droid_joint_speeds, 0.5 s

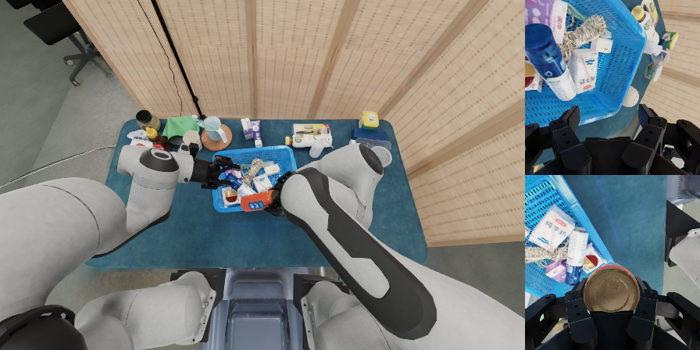R joints 22 -33 2 -161 44 131 54, 306 -18 262, -4 54 -84, -96 21 18, 53. L joints 10 -13 -7 -156 -72 122 -20, 397 116 209, 15 -78 -60, 46 -49 74, 70. Camera 134 -1 871, 38 2 -92, 6 -100 1

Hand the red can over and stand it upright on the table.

[-0.20, -0.02, 0.65, 0.20, -0.59, -0.44, 1.02, 0.38, 0.04, 0.19, -0.31, 0.21, 0.85, 0.27, -1.40, 0.17]
